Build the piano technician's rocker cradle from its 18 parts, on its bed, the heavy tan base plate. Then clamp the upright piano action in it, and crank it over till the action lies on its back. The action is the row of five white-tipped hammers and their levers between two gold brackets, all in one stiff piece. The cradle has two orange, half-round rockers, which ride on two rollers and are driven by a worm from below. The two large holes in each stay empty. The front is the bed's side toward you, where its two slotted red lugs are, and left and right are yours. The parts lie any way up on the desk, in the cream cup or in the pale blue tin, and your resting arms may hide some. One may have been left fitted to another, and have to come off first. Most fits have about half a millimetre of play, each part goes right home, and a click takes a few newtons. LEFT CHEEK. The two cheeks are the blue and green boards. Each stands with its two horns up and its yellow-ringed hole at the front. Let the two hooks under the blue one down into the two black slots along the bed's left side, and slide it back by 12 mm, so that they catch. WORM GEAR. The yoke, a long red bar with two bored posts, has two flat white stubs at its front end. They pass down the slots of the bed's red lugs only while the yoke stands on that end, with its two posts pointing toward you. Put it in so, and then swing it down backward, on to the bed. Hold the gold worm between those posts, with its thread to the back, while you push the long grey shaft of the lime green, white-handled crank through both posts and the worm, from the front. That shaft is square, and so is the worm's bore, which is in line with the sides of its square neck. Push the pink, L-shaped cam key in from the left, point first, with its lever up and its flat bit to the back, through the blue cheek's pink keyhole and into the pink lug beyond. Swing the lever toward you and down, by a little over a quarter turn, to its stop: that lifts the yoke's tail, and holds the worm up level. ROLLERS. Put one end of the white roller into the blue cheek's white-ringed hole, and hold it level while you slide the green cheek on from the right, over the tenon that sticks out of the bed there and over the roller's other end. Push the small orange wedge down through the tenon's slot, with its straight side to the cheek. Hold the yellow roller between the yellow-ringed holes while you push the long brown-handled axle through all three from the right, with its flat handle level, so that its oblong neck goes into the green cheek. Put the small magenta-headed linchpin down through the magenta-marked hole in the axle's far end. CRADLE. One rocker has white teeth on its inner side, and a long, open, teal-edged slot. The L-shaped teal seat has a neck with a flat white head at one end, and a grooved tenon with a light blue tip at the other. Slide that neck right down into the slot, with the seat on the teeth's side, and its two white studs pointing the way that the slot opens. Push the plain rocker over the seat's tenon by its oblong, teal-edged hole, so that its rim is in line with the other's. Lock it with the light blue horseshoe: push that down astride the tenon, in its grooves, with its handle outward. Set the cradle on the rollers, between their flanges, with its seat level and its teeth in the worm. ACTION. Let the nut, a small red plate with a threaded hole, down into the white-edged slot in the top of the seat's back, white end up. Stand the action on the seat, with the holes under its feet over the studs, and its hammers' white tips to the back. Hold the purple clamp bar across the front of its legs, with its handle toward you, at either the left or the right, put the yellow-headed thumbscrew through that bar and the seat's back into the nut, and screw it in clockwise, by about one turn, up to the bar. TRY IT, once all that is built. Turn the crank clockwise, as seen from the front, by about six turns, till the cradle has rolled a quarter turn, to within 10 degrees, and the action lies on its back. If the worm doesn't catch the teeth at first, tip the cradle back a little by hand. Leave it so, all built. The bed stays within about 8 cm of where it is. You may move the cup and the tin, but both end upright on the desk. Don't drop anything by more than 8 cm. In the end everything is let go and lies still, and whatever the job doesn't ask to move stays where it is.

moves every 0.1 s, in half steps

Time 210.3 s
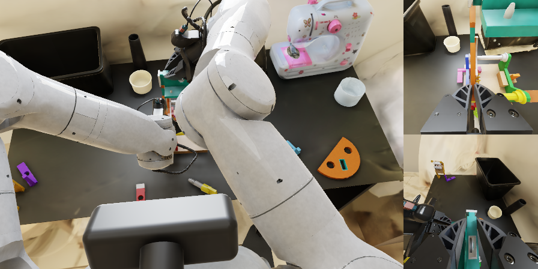C559 R479653386428570502495492600019e510583311 L475687371496575566600501505008e427578311

R496512500
R496506500
hold
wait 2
R500504500
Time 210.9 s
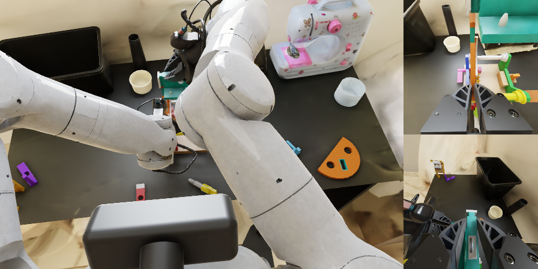C559 R478655386428570502495492600019e510584311 L475687371496575566600501505008e427578311

R500506500498498500490
R500508500
R502510498496500500490
R502510498
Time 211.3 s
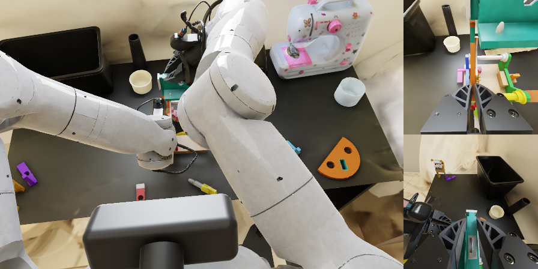C559 R478656386428570500494494600019e510585312 L475687371496575566600501505008e427578311

R502510498
R500512500
R500516500
R502516500
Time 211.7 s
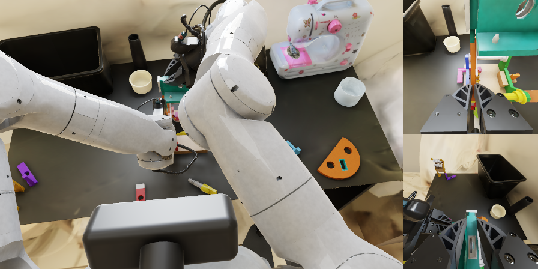C559 R478659385428570499494495600019e511586313 L475687371496575566600501505008e427578311

R502514500
R502514500
R502514500
R502510500
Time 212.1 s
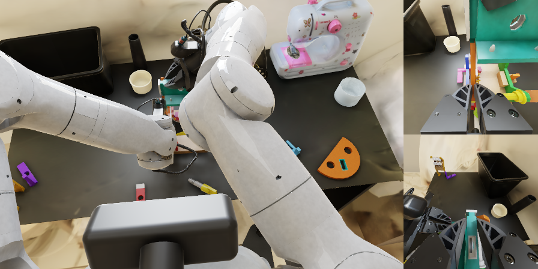C559 R478662385428570499494495600019e511588313 L475687371496575566600501505008e427578311

R502506500
R502502502
hold
hold
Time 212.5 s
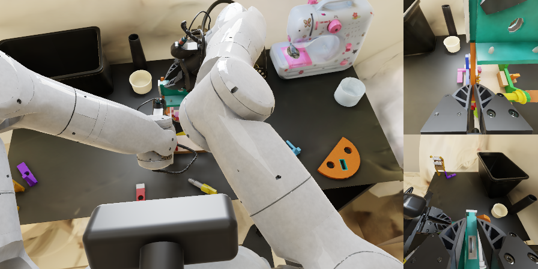C559 R478662385428570499494495600019e511588313 L475687371496575566600501505008e427578311

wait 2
R502504500
R502506500
R502510500
R500514500
R500516500
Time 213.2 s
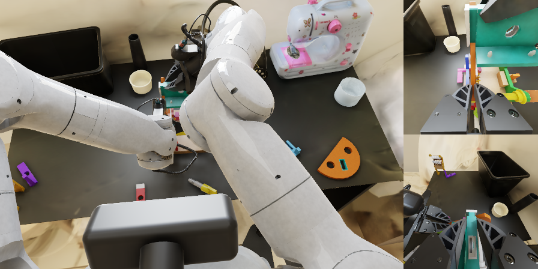C559 R478664385428570500494495600019e511589313 L475687371496575566600501505008e427578311

R500518500
R500516500498498500490
R500516500
R500510500
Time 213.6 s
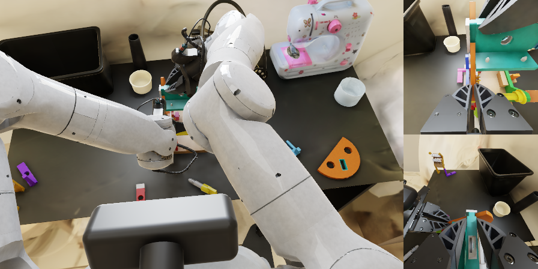C559 R478668385428570498494496600019e512591314 L475687371496575566600501505008e427578311

R500508500e494514498
Re494512498
hold
hold
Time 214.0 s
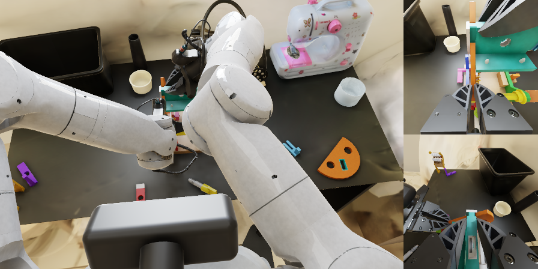C559 R478668385428570498493496600019e511593314 L475687371496575566600501505008e427578311

hold
R500504500
R500506500
R500514500
R500522498
R500526498
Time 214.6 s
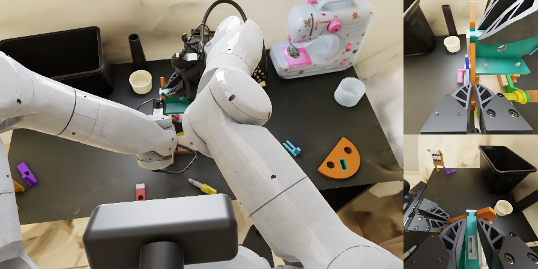C559 R478672385428570498494496600019e511595314 L475687371496575566600501505008e427578311

R500526498
R500526498
R500526498
R500526498
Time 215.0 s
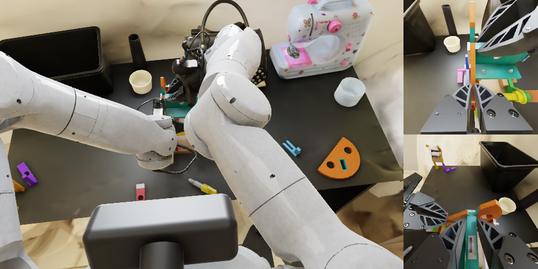C559 R478677385428570498494496600019e512598315 L475687371496575566600501505008e427578311

R500526498
R500524498
R500522498e494520498
R502516498e494518496
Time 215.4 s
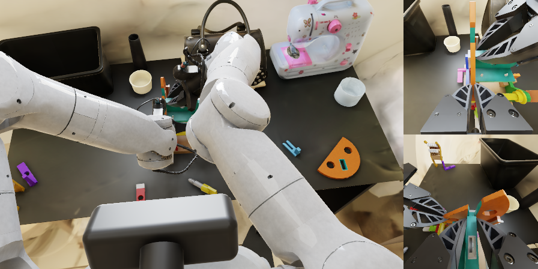C559 R478682384428570499494496600019e512601315 L475687371496575566600501505008e427578311

R502514498
R500506498
R500504498
R500504498
R500506498
R500506498
R502504498
R502504498
R500506498
R500506498
R500504498
R500504498
R500504498
R500504498
R500504498 L500500500500500498493
R500504498500500498490
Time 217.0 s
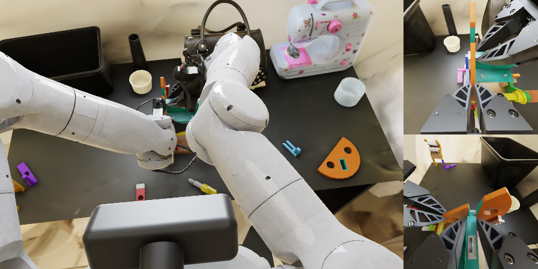C559 R478682384428570498493495600019e512602315 L475687371496575566600500505008e427578311

R498502498500500494490 L498500500498500494493
R498502500499500490490 L498500500499500490493
R498500500499500490490 L498500500499498490493
R498500500498500492490 L498500500498498492493
